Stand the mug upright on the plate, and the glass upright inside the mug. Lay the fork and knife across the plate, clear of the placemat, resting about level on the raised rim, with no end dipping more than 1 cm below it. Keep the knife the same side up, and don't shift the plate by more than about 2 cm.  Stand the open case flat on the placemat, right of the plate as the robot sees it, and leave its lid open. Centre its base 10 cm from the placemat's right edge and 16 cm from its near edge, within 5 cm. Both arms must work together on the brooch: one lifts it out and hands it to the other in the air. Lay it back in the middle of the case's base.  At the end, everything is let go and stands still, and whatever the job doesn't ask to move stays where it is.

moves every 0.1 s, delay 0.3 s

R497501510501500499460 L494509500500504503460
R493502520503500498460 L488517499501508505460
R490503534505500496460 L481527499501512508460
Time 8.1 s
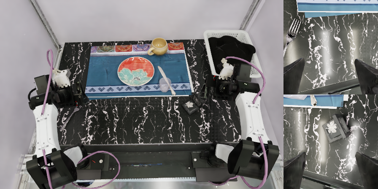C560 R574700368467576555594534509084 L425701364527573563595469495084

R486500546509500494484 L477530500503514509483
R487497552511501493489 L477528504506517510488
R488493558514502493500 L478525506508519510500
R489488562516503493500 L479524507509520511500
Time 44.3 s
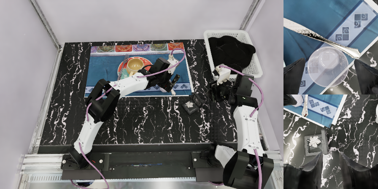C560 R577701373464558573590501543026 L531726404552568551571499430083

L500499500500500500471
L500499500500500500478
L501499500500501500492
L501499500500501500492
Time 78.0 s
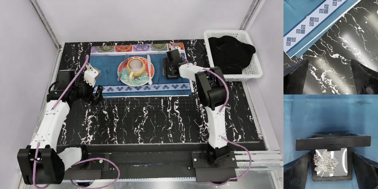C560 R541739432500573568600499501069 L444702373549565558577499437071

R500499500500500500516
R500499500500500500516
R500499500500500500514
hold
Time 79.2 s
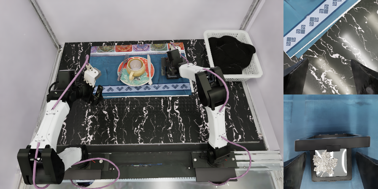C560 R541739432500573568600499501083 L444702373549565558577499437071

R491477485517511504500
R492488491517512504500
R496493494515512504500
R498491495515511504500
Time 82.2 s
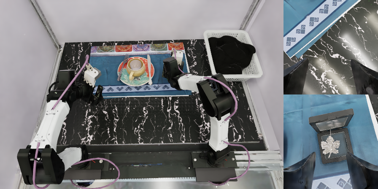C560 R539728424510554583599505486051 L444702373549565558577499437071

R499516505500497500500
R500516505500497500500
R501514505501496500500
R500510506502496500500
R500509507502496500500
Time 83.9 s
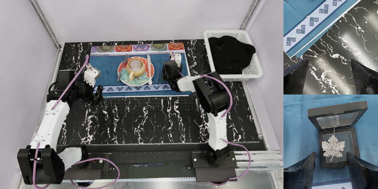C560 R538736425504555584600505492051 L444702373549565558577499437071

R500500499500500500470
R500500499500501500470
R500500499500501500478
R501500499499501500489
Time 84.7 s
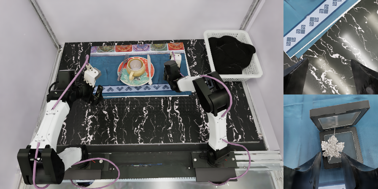C560 R538736426504554584600505492032 L444702373549565558577499437071

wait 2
R500486494 L506500501501503498489
R499472489 L512500502501506497489
R499472488 L512500502501507497492
R494461485503495501490 L521501503502512495500
R487455481505489502490 L529502505503517493500
R485462481505488502490 L529500505503517493500
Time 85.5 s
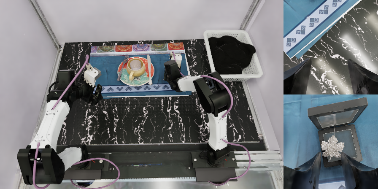C560 R539735424505556582600504491032 L445702373550565558577498436061

R478467480506481502490 L534500506504520492500
R473475480507476502490 L539498506505523491500
R470482476506471502490 L545496507506527489500
R466477478509468504490 L548495508506529488500
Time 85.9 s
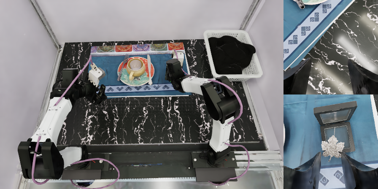C560 R539727420502556583600505494032 L450703374558563553570496429061

R463469482511467506490 L549491510508529487500
R462465482513466507490 L549489510508530486500
R463465482514466507490 L549489508508530486500
R465467480513466506490 L549490507508530486500
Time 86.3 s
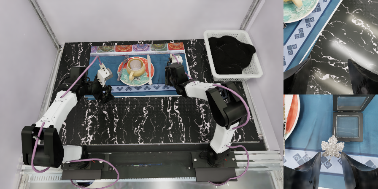C560 R535726412486557581599506513032 L460706375571558539554491416061

R466468479513466506490 L548491505508530485500
R466468479513466506490 L548492503507530485500
R467468478514466507490 L545492502506529485500
R469469477513466507490 L543492500505528486500
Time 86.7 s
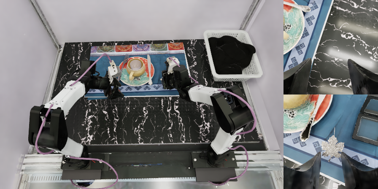C560 R528722405461552576591509540032 L473706379585549521529491405061

R470470475513466507490 L533493495503523489500
R470469474513466507490 L524495491501518491500
R471470472513466507490 L514496489499513493500
R472471471513466506490 L510496489497510494500
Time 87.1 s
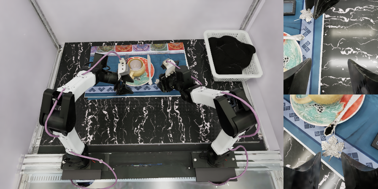C560 R520718398437546563574511566032 L488705384593537499500497400061

R478475478511473505490 L507497490496507495500
R480475479511475505490 L506498490496506496500
R481475482510477505490 L506498490496506496500
R481473483510478506490 L506498491495506497500
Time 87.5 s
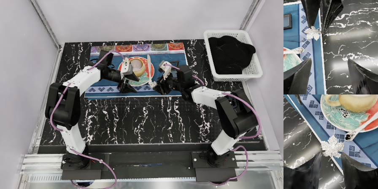C560 R513715391421541546554510584032 L492705384594534490489501401061

R484473487510481506490 L506498491495505497500
R485473490510483506490 L505498490495504497500
R486474491509485505490 L504498489495503497500
R485474492509485505490 L503498490495503497500
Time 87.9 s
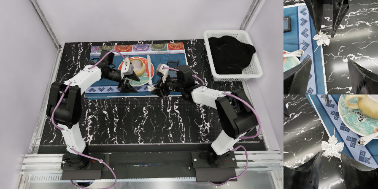C560 R510714386414539534541509591032 L493705384594533488487502401061

R487476494508487505490 L503498490495503497500
R488477495508488505490 L502499491495503498500
R489480494507489504490 L502500493496502498500
R490481495507490504490 L501501496
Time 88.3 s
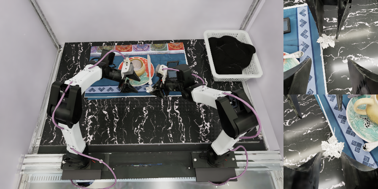C560 R508712384410536526530507595032 L493704384594532487485501401061

R490481495506490504490
R489481495506490504490
R489481495506490504490
R490482496506491504490
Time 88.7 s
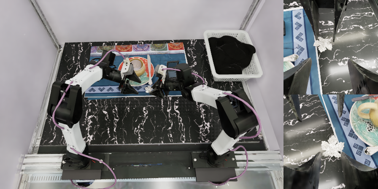C560 R508711383409535522526506596032 L494704381594529483483498401061

R490484496506492504490
R491484497506493504490
R491484497506493504490
R491484498505493504490
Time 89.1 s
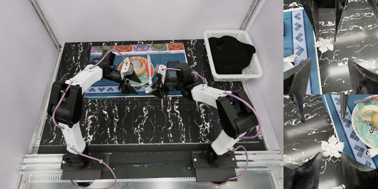C560 R507710382408535520523506597032 L494704381594529483483498401061

R491485498505494504490
R493488499504496503490
R496494498502498502490
R498497500
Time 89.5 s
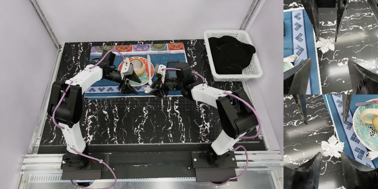C560 R506708382407533518520504598032 L494704381594529483483498401061

R500497501
R500498502
hold
hold
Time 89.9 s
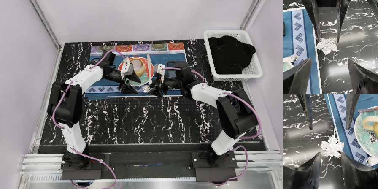C560 R505707381406531515517503599032 L494704381594529483483498401061

hold
hold
hold
L507504501500503501500
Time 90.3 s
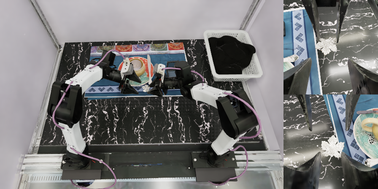C560 R504706382406530515517502599032 L494704382594529483483498401061

L512506502500505501500
L513505502500505501500
L514501500501505500500
L512497499502503500500
L512495500503503499500
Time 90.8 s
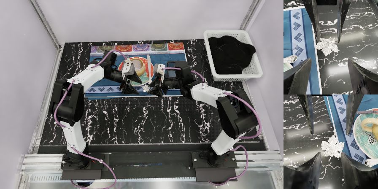C560 R504706382406530515517502599032 L495705382594529482482497402061

L510496501503502499500
L510496503503501499500
L510496503
L511497502
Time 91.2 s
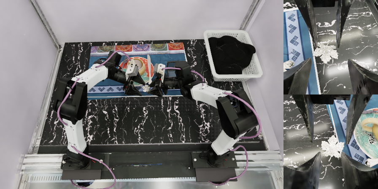C560 R504706382406530515517502599032 L499708381593529477478496403061

L510498501
L507500501
L503501501
hold
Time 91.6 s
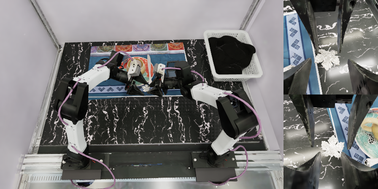C560 R505706382406530516517502598032 L502707381593529477477498403061

L500502500
L500502499
L500502499
L499502499
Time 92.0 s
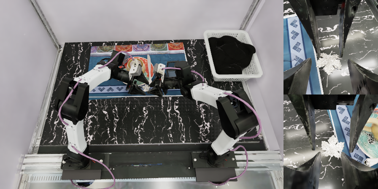C560 R505706382406530516517502598032 L503707381593528477477498403061

hold
hold
hold
hold
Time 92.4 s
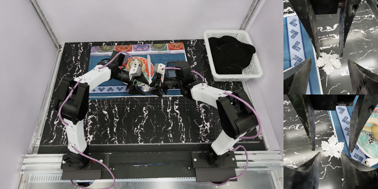C560 R505706382406530516517502598032 L503707381593529477477498403061

hold
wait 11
L500499500500500500466
L500499500500500500466
L500499500500500500476
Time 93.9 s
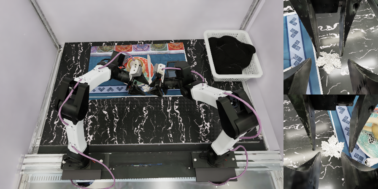C560 R505706382406530516517502598032 L503708381593529478477498403061

L500498500500500500488
L500498500500500500488
L500498500500500500488
L500498500
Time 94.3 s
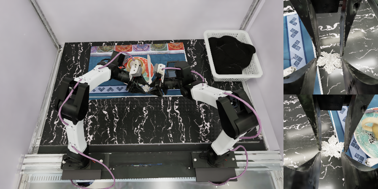C560 R505706381406530516517502598032 L503708381593529478477498403040

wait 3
R501501500500500500527
R501500500501500500527
R501500500501500500523
L501498502
L502498502
L502498502
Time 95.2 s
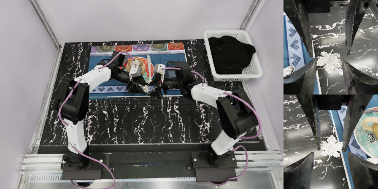C560 R505706381406530516517503598057 L503708381593530477477496403040

L501498502
R514495498 L501499503
R528491496 L501499503
R540489493499503499500 L494498506501499499490
R546489491498505498500 L487496509501497500490
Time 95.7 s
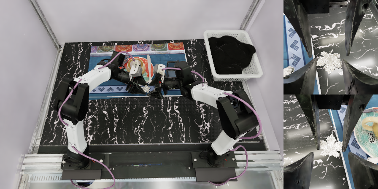C560 R505706381406530516517502598058 L503708381593530477477496403040

R542495487495505498500 L482495510501496500490
R541503485493509496500 L490497514500489499490
R542508486490513495500 L499500519500483499490
R533510488491512496500 L504503515500483499490
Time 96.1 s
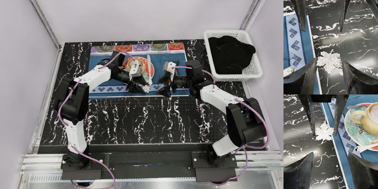C560 R517701382408530524524498597058 L502707381593530478477497403040

R535508491491515495500 L512506520500480499490
R539509493491517495500 L517507525500478499490
R534511495490515495500 L516507521500480499490
R538510494490517495500 L516506523501478499490
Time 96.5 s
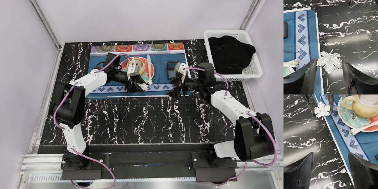C560 R529699379412534534536500593058 L501707384595529489490498401040

R539511494489518495500 L515505526501476498490
R533512493490516496500 L512504523501478498490
R538510493490518496500 L513505523501477498490
R539510492489519495500 L514506525501475498490
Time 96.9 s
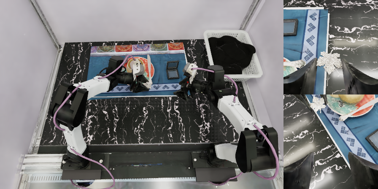C560 R540699378420538546550501587058 L506710388595529505506498400040

R533511493489516496500 L510508522501478499490
R537511493489518496500 L511511523501476499490
R539510493490519496500 L511515525500474499490
R534509494491517497500 L507518523499477499490
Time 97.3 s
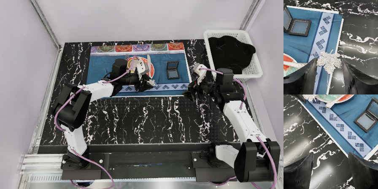C560 R549699377429543556562500578058 L510710392594528521522499402040

R538507494491519497500 L509522524498475500490
R539507493491519497500 L509526526498473500490
R532507494491515498500 L506525523498477500490
R529504496492514498500 L509522525499475499490
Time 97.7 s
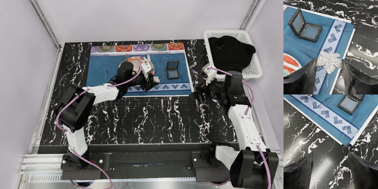C560 R562699376445549567577500564058 L516708396588526539540501409040

R523502497494511499500 L511517529500473498490
R518499499495509499500 L514514534502469498490
R515496501497508499500 L517512535503467497490
R510494502498505499500 L516511534503466497490
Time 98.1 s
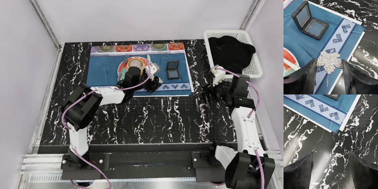C560 R572702373457555571586501551058 L520714399579529554556500417040

R509493503499505499500 L513512535503464497490
R507492503499504500500 L510513536502464497490
R506491504500503500500 L508515535501463498490
R505491504 L505520532500464499490
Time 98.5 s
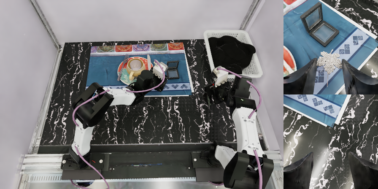C560 R575703372462558572589501546058 L526717404567528569572501431040

R504491505 L504524529499463500490
R503490505 L501528525499465501490
R502490505 L499529521498468502490
R502492505 L495529517498472503490
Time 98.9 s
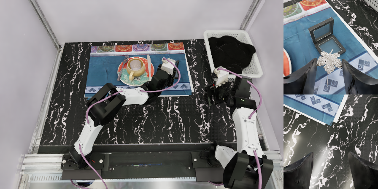C560 R576703372464559572590501544058 L534716412546523586588499453040

R502497503 L489526513498479503490
R501502501 L488525510498482503490
R500502500 L489525509498484503490
L494524509499484503490
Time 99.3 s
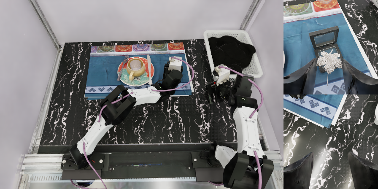C560 R577701373464558573590500544058 L540718419522521595598497479040

L495525506499487503490
L494526503498490504490
L492525502498491504490
L492522504498491504490
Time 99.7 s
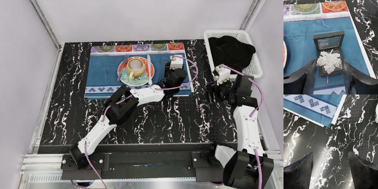C560 R577701373465559573590501543058 L540718422511521597599496490040

L493521505499491503490
L494523504499491503490
L494524503499491504490
L495525502499492504490
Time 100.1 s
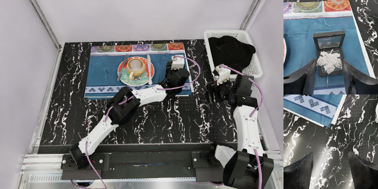C560 R577701373465559573590501543058 L541719422507522597600497494040

L495524502499492504490
L493523502499493504490
L492522502499493503490
L491522501499494504490
